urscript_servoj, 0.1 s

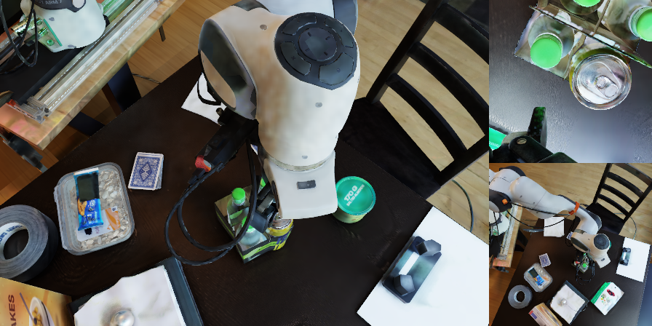R joints -4 40 -17 -84 14 123 -17, 685 -211 215, 0 0 -100, 12 99 0, 87. Camera 743 -429 774, -23 40 -89, 87 50 0
servoj([-0.0637, 0.7026, -0.3048, -1.4663, 0.2371, 2.1412, -0.2927])
rq_move(1)

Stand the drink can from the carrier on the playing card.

servoj([-0.0619, 0.7222, -0.3043, -1.4630, 0.2350, 2.1546, -0.2903])
rq_move(49)
